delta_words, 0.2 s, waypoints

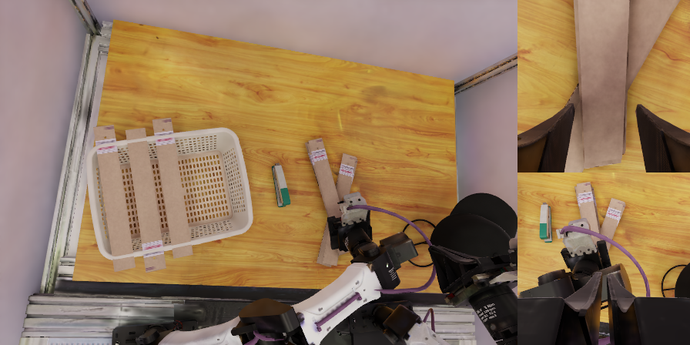R 412 463 -67, -7 60 80, 100 -1 9, 4. L 386 782 -34, 3 83 56, 95 -20 25, 56. Camera 827, 19 97 14, 98 -19 0

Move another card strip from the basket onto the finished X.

R left 1 down 1 tipaway 0 open 1 L right 4 up 11 away 2 tipright 2 open 1
